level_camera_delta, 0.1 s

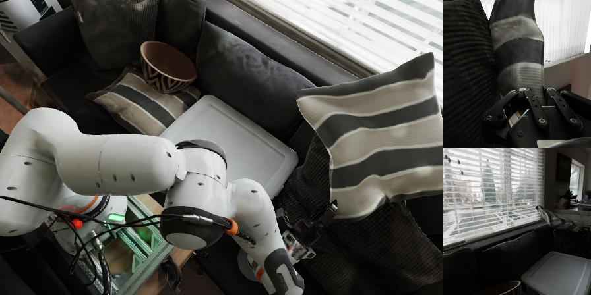R 360 739 191, 66 -44 61, -22 -89 -40, 22. Camera 1119, 0 89 45, 100 0 0

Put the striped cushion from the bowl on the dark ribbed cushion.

R499503505499499501478
